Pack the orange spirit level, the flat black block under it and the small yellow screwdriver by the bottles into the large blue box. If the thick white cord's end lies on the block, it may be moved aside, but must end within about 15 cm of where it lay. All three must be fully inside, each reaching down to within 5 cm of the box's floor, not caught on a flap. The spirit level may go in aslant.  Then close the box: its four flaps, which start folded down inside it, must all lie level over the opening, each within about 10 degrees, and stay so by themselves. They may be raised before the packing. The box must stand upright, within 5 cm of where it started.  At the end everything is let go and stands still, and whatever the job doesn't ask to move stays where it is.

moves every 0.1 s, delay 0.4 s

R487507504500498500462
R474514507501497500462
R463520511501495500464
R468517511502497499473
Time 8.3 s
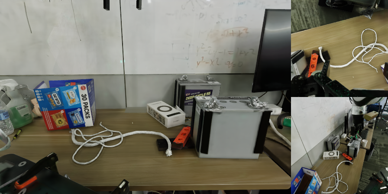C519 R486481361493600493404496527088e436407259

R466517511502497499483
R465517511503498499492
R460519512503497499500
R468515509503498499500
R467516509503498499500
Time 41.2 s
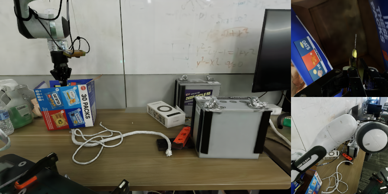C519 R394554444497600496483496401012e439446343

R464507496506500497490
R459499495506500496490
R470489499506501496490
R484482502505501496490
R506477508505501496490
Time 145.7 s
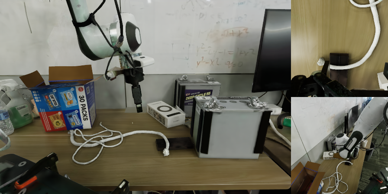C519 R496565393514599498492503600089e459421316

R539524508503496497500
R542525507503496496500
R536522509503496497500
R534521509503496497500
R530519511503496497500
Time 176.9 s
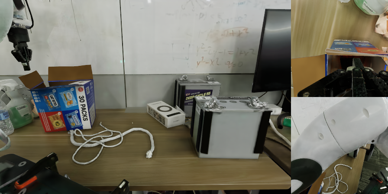C519 R362527428500600500479500598000e417431326

R509523511
R523505514
R535490517
R542484516502499502500
R544491513502498502500
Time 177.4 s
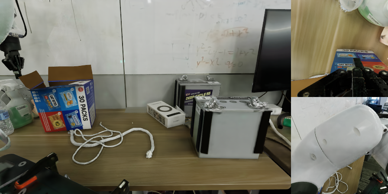C519 R354537425502600498479503598000e413435328

R543500508501497502500
R537513503501497502500
R531522501501497502500
R519522498501497502500
R509518497502497502500
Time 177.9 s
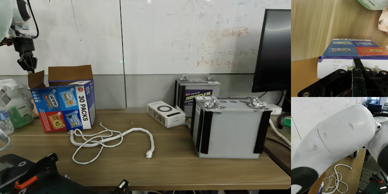C519 R367537432502600498481502598000e417435330

R501515497502498503500
R499513498502498503500
R498510499502498503500
R498507500502498502500
R504483504502498502500
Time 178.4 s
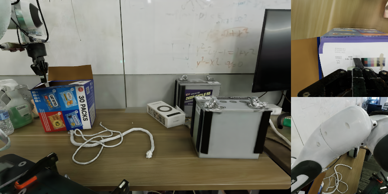C519 R377543433502600498481503598000e420435331

R509460508502498502500
R517448518507498504500
R524442525510498504500
R528451529514498505500
R527463532516497505500
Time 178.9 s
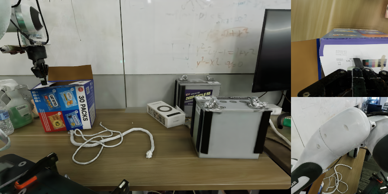C519 R377544433502600498481502598000e421435331

R524476529516497505500
R522483529516497505500
R522484530516497505500
R520483528515497504500
R516485531511498503500
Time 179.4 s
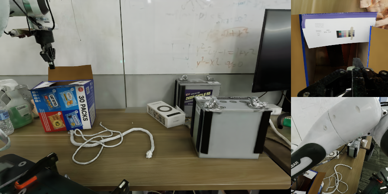C519 R386527445498599513481487597000e425430328

R511486535508498502500
R506488540506498502500
R502497549505497501500
R500507553503497501500
R499512544
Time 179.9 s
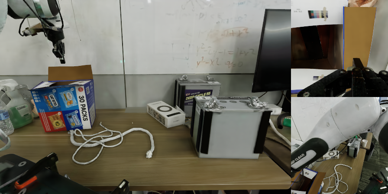C519 R393522457495596528482471594000e428430328

R497525535
R495535526
R494534519
R499522500495498500500
R502508484490498499500
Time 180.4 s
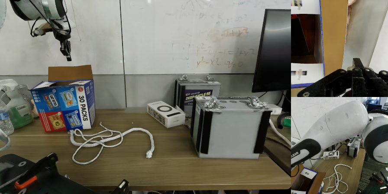C519 R396522470495594533481467593000e428437335

R506496469485498497500
R507490461482498497500
R507492457482498498500
R505497455483498498500
R504507457486497500500
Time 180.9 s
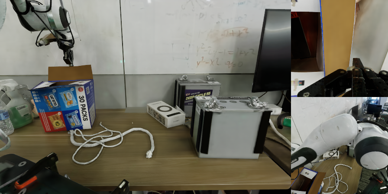C519 R396533470496597525481474595000e427445340

R502513460489497501500
R500513467492497502500
R500513470495498502500
R500511473497498502500
R499509475498498503500
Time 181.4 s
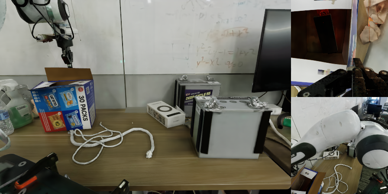C519 R400533457502600505481495598000e427443339

R498507479500498503500
R497504484501498504500
R497503488501498504500
R496503490501498504500
R496503492501498504500
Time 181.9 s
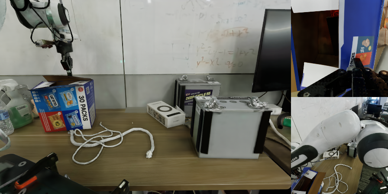C519 R402540450503600498480502598000e427442339

R496504494501498504500
R496505495502498504500
R495505496502498504500
R496503496502499504500
R496501496501499504500
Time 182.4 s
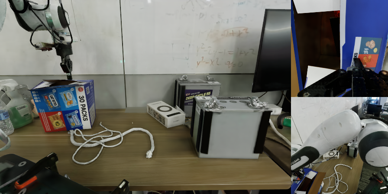C519 R402543448503600498480503598000e427441338

R496499497501499504500
R496499497502499504500
R496499497502499504500
R496499497502499504500
R497498496501498503500
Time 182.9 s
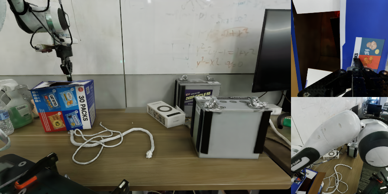C519 R402545447503600498480503598000e428441338

R499496496
R500496497
R501497498
hold
hold
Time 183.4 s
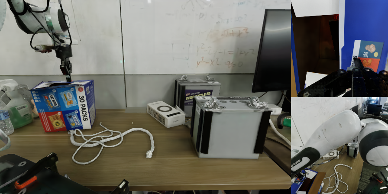C519 R401545447501600499479501598000e428440337

R499502501
R499502502
R499501502
R499501502
R499501502
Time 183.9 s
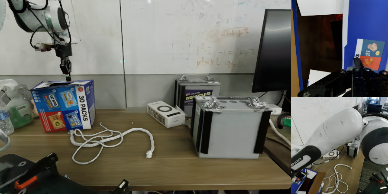C519 R401544446500600499479500598000e428438336

R499501502
R499501502
R500484491501500501500
R501467480502500501500
R504465465505500504500
R507468452507500507500
R511477443509499508500
R515485437509499509500
R516489434510499509500
R516489433510499509500
R516490433510499508500
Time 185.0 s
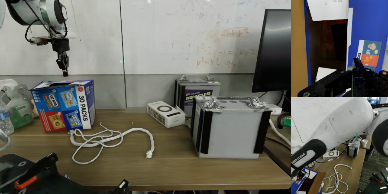C519 R400536441495600506478493597000e430430329

R515490434510499507500
R515490436509499507500
R516495438507499504500
R517500440505500502500
R516504443503500501500
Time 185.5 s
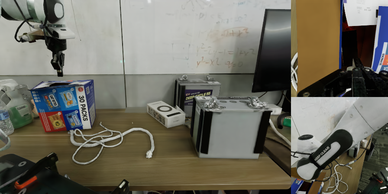C519 R403534423483597518479478595000e435416310

R512515452
R508524461
R501533479
R495540494
R491537504
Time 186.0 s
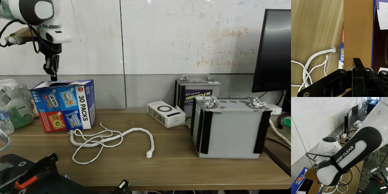C519 R407535403477594525480470593000e437409295

R491526512
R491513517
R490500522
R490494524
R492485523
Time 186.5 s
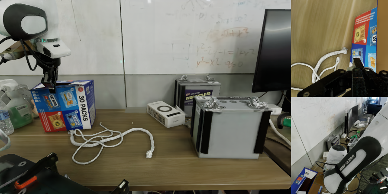C519 R408546395478594526480470593000e436410296

R493478522
R493471525494501497500
R492465528491502494500
R492463535488503492500
R492464540487504490500
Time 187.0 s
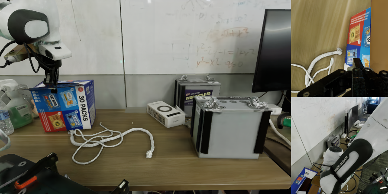C519 R406545401477593528479468592000e435411300

R493471544486504489500
R494480549486504488500
R496493540489504491500
R496506542490504490500
R496515544489503489500
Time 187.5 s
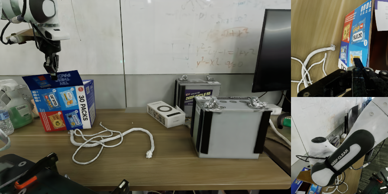C519 R404533411484597518477478595000e436412301

R496523545489503489500
R495527545491503490500
R497525536494503492500
R499525529496503493500
R501521522497503494500
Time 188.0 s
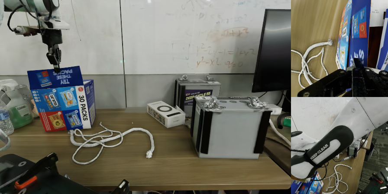C519 R401529424493600506477492597000e434417313

R502518518498502495500
R503515515498502495500
R504511512498502495500
R504510510499502495500
R505509507499502495500
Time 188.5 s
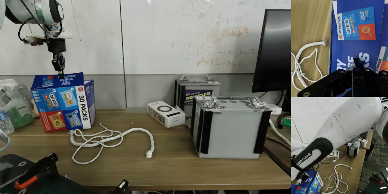C519 R399538434496600501477498597000e430427326

R505508505499502495500
R505508505499502495500
R505509505500502495500
R505509506500502495500
R505507506500502495500
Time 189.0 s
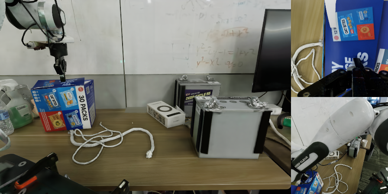C519 R399543436496600500477499597000e430430329

R504505507500502495500
R504503507501502495500
R504502507501502495500
R504501507501502496500
R504501507501502496500
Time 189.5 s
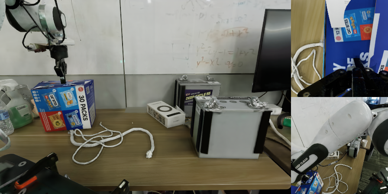C519 R399545436496600499477500597000e430431330

R503501506501502496500
R502501504
hold
hold
R502500498
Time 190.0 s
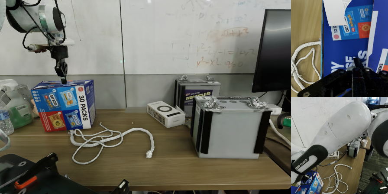C519 R400545437498600500478500598000e429432331

R502499498
R501499497
R500499497
R500499498
R500499498
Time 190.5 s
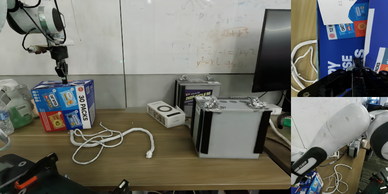C519 R400546438501600500479500598000e428433331

hold
hold
R499475500499499501540
R499451501499499501540
R498430506500499501540
R496419510500499501540
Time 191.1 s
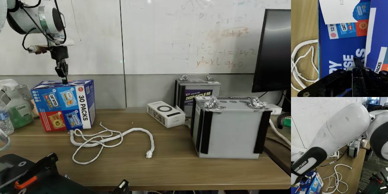C519 R400546438501600500479500598000e428433331

R494417513500499501540
R492421516500499502540
R493448513500499502533
R493474509500498502525
R494495505499498502516
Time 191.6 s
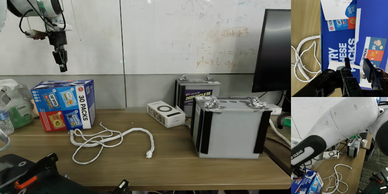C519 R400527440502600499480501598033e429430329

R494505502499498502508
R494507503
R494506503
R494503503
R496501503
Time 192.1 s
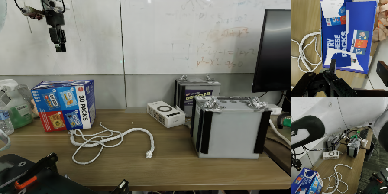C519 R400509443502600500481501598071e429429327

R497499502
R499499501
hold
hold
hold
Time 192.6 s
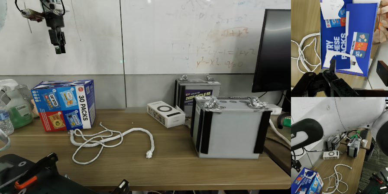C519 R399511444501600499479501598071e428430329

hold
hold
hold
hold
hold
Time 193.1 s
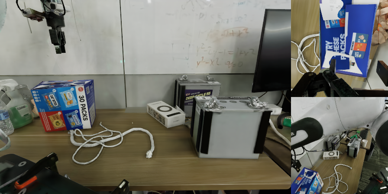C519 R399511444500600499479501598071e429430329

hold
hold
hold
hold
hold
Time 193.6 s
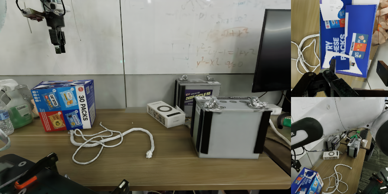C519 R399511444500600499479501598071e429430329

hold
hold
hold
